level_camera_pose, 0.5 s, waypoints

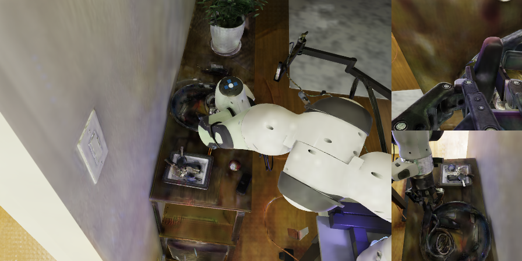R 120 963 822, 6 92 40, -97 -5 25, 27. Camera 1046, 0 78 63, 100 0 0
R530741456506592540403495525027

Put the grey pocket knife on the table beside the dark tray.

R543746441508592538407493536000
